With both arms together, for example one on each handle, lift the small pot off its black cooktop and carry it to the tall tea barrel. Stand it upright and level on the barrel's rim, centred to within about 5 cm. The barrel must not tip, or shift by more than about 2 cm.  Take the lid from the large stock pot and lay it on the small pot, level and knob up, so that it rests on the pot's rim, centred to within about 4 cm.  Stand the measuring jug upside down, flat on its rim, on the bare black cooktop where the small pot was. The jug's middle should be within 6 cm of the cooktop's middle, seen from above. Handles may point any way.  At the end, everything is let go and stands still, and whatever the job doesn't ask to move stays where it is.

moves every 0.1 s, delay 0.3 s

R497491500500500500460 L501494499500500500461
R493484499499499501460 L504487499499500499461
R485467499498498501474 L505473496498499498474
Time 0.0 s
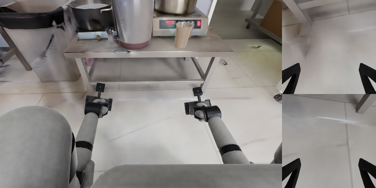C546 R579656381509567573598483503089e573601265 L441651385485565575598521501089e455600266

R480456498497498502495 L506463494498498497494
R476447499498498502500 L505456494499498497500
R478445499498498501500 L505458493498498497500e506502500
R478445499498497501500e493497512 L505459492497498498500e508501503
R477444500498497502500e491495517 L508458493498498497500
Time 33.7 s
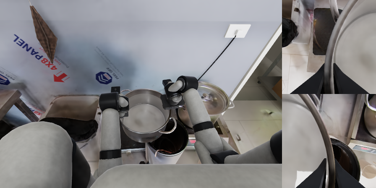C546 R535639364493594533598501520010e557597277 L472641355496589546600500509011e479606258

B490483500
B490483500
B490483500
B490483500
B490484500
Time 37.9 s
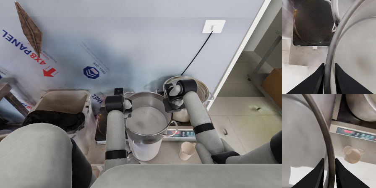C546 R539646364494595530598500520027e558598277 L476644358498588548600498508025e482606258

R496498507504500501500 L499511491497500501500
R496498505503500501500 L499508493
R498499502 L499504496
R499500501 L499502497
L500502497
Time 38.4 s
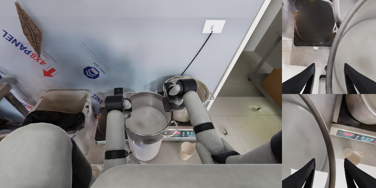C546 R538645365494594532598500521044e558597277 L475645358497588548600499508043e482606258

hold
hold
hold
hold
R500494500503500501500 L500494500501500500500
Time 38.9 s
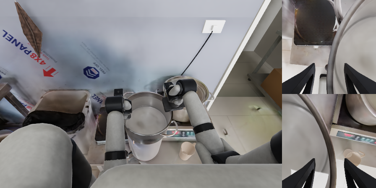C546 R538645366493594533598500521044e558598276 L475646357497588547600499508043e482606257

R500494500e499502496 L500494500e500499499
R500491500504500501500 L500490501502499500500
R501480501509501502500 L500479501505500500500
R500482500508500502500e501506488 L501481500505500500500e498500495
R501480499510500502500 L501477500506500500500
R506482505512502502530 L496476505508502500540
R512480512515504502530 L491470513511503500540
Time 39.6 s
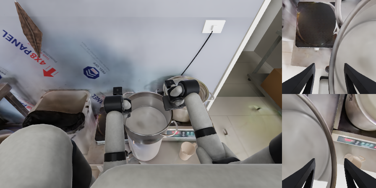C546 R537639366491590542598501520044e558600273 L474641357496586551600500509043e481607256

R520493522513507500518 L484478522511505499531
R528504526510509499500 L479483528511506499512
R527509526507509499500 L478488527509506500500
R524508526506509500500e487498506 L482491526508507499500
R523505529508509500500e483497509 L480493527509508499500
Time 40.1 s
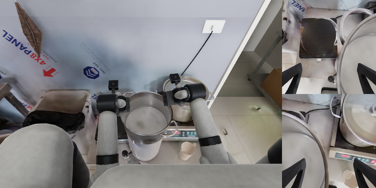C546 R543633374492577563599499514073e558602267 L467630364497576565600499505086e474607256

R522506531508509501500 L477492528509507499500
R513504518504505501500 L488495517505505499500
R515503518504505501500 L490494517505504499500
R520504525506506501500 L489493521507506498500
R524507529506508500500 L482493523507506499500
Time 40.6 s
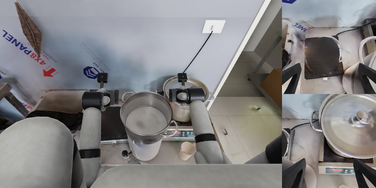C546 R553639386501571571600498501073e554601271 L456627375503567574600500496087e463605259

R522508528505506500500e491486522 L484493519506505500500
R520507530505505500500e493483526 L491494517506505499500
R517504525504504501500 L494495512505504498500
R516504525503503501500 L493496510504504499500
R519507526503503501500 L494496511504504499500
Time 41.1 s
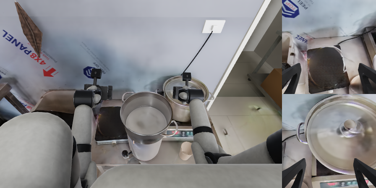C546 R562643397507564576600498492073e553597278 L451625383510560579599500488087e458603262

R518504524502503500500 L494496510503503499500
R513501521502502500500 L496495508503503499500
R510498520503502500500 L498495508503503499500
R511496518503502500500 L497496507502503499500
R511500515503502500500 L498498506502502499500
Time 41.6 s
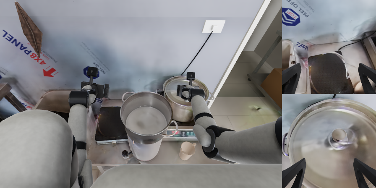C546 R571650408510561579599500487073e555587292 L447624388514555583599500483087e455603264

R511507510 L499502504
R508512504 L501501503502502499500
R508510503500502500500 L501500503502502499500
R509502506 L501498503
R509498510 L501497504502502499500
